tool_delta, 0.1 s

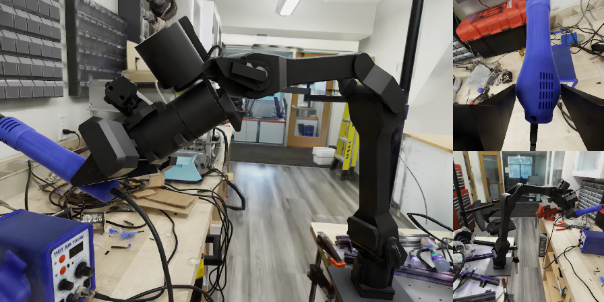R -166 129 382, -82 58 -1, 15 23 96, 52. Camera 381, 1 21 98, 100 -6 0

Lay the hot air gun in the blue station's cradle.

R469488544500500500460
